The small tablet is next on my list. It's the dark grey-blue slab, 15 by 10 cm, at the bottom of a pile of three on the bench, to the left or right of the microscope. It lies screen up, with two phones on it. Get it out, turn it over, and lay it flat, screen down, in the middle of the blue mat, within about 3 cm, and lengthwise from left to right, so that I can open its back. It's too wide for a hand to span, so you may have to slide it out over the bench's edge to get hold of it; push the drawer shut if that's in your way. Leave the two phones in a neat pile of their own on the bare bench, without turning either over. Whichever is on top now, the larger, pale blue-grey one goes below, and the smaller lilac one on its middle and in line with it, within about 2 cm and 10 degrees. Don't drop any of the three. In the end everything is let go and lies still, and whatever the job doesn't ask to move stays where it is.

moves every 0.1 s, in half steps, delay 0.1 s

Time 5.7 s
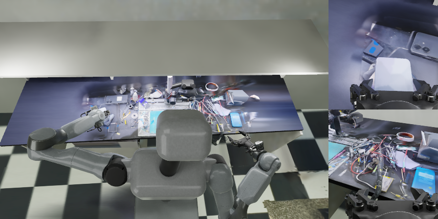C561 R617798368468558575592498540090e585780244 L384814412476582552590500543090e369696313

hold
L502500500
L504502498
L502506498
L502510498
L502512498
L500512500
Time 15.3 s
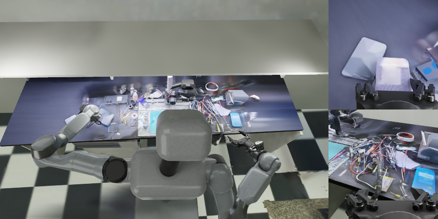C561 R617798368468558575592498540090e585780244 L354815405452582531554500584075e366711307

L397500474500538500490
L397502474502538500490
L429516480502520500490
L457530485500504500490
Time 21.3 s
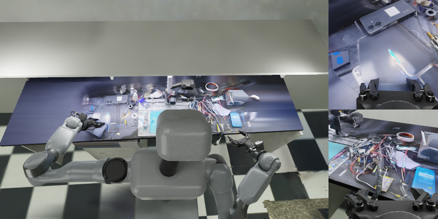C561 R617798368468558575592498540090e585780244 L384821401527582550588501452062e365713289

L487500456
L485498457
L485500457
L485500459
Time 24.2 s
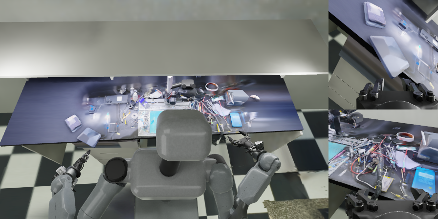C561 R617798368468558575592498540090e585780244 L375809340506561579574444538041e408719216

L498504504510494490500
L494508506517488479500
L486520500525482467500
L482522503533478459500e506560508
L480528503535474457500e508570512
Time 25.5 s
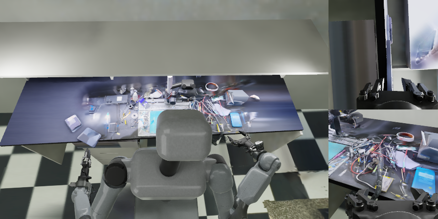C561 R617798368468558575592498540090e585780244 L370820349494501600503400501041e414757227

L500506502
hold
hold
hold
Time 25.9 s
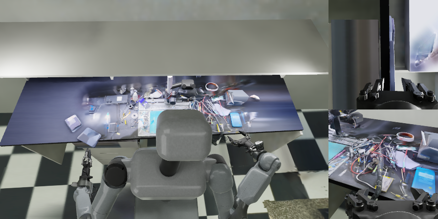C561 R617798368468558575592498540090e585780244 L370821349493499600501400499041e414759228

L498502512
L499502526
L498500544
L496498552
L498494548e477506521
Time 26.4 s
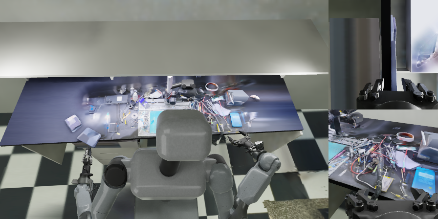C561 R617798368468558575592498540090e585780244 L370822355493500600500400500041e413760231

L499496538e477500517
L503500524
L503500516
L500500508500500500460
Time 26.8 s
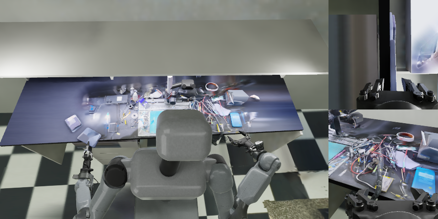C561 R617798368468558575592498540090e585780244 L369821361493500600500400500041e410762234

L500498504500500500460
L500498502500500500472
L500500502500500500490
L500500502500500500490
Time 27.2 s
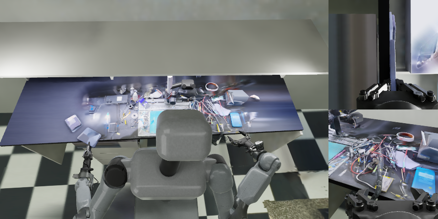C561 R617798368468558575592498540090e585780244 L369821362493499600500400499012e410761234

L500500502500500500490
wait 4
L500482498
L500462496
L510434496500500504490
L518412501504500506490
L552414510507508534490
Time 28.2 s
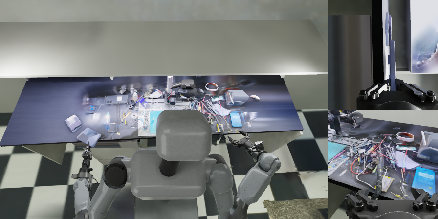C561 R617798368468558575592498540090e585780244 L370815361493502600502400502012e410757230

L581428517506514564490
L599434521506516570490
L603432522506516570490
L605434524506516570490
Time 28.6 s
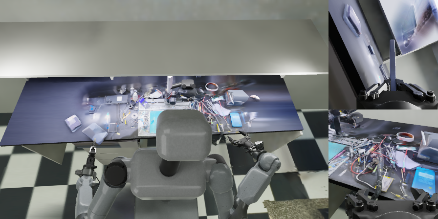C561 R617798368468558575592498540090e585780244 L386804364502500600545410499012e412750224

L605434524506516570490
L607438524506514570490
L611440522506516570490e513476482
L615444524504516570490e514482486
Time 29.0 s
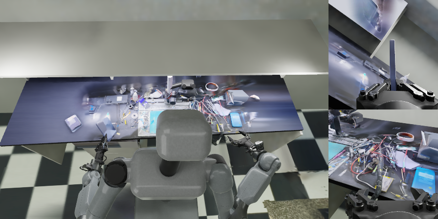C561 R617798368468558575592498540090e585780244 L407796368512504599584446492012e412744221

L613448526506516568490
L617454526508518568490
L619462526510518568490
L621472528516520565490
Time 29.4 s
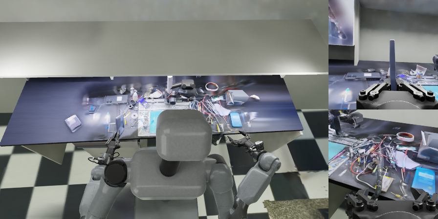C561 R617798368468558575592498540090e585780244 L429790372520511597598497480012e413743220

L623478530522522563490
L623492532524524561490e515566530
L623500532524524561490
L621508534524522561490
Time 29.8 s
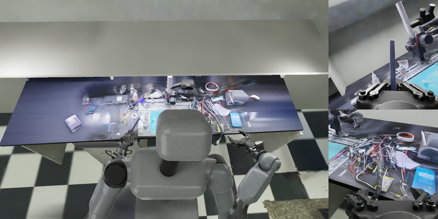C561 R617798368468558575592498540090e585780244 L453790378531511594582548467012e415753224

L623514534522522561490
L625516534522524563490
L625516532522524563490
L623518532522524561490
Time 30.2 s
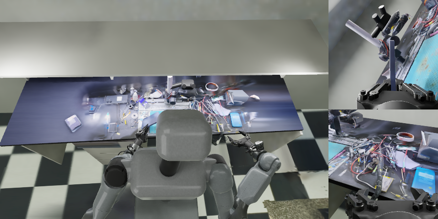C561 R617798368468558575592498540090e585780244 L478795384541515590542584467012e415768236

L621520532520524561490
L591530531515516543490
L563536530511508520490
L533556529504502508490
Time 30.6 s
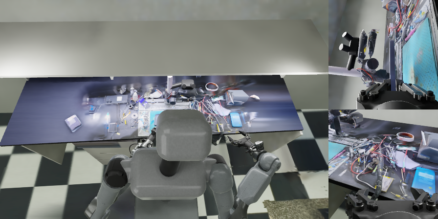C561 R617798368468558575592498540090e585780244 L499802390547521586503597475012e417780251

L519560529
L507544520
L502528508
L500510504
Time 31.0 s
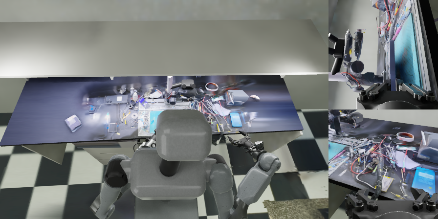C561 R617798368468558575592498540090e585780244 L502813394547522586501597475012e421785256

L500506504
L500504504
hold
hold
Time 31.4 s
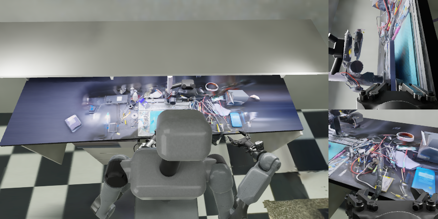C561 R617798368468558575592498540090e585780244 L502814394547520586501597476012e421785256

hold
L500502502494500506514
L500502502492500510513
L500498500490502514517
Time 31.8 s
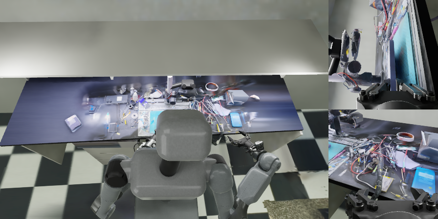C561 R617798368468558575592498540090e585780244 L502815394546525585498596473018e421785257

L502488502489502516509
L500486504489502518511
L500486504489502518508
L500488494492502514508
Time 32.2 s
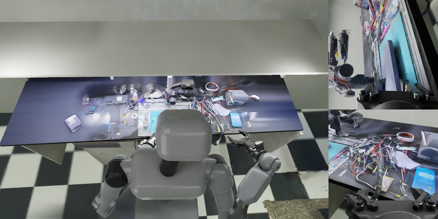C561 R617798368468558575592498540090e585780244 L503816394544539581485592464034e421786260

L497490484494502508500
L495494472
L493494464
L491492460
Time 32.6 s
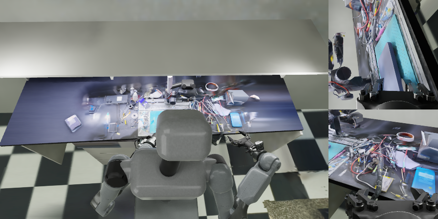C561 R617798368468558575592498540090e585780244 L502815391542544579479590461041e419786260

L491492460
L481474469
L471454475
L454436488502498500534
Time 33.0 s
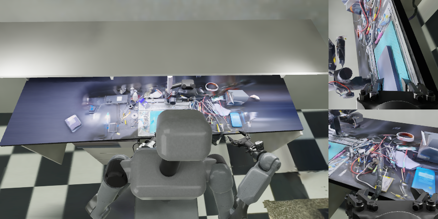C561 R617798368468558575592498540090e585780244 L499812383543544579479590461041e414781254

L442436492502498500534
L448448498502500502539
L462462497500500502522
L480480499500500500511
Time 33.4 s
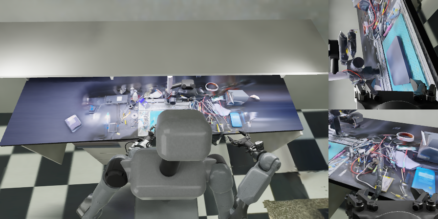C561 R617798368468558575592498540090e585780244 L490801382542544579479590461083e407775252

L494492498
hold
hold
hold
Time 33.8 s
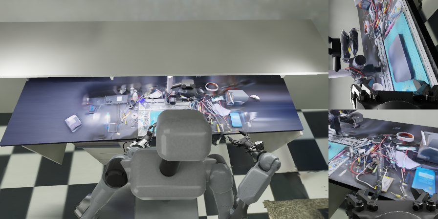C561 R617798368468558575592498540090e585780244 L488800382542544579480590461089e406773251

hold
hold
hold
hold
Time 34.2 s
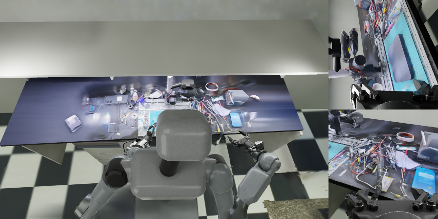C561 R617798368468558575592498540090e585780244 L488800382542544579479590461089e405773251

hold
hold
hold
hold
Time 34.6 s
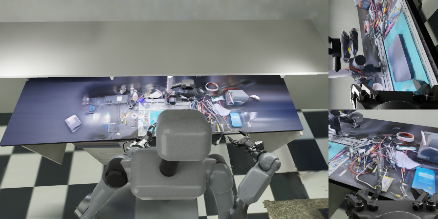C561 R617798368468558575592498540090e585780244 L488799382542544579479590461089e405773251

hold
hold
hold
hold
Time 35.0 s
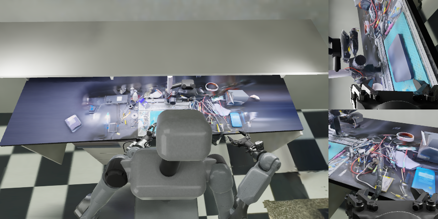C561 R617798368468558575592498540090e585780244 L488799382542544579479590461089e405773251

done
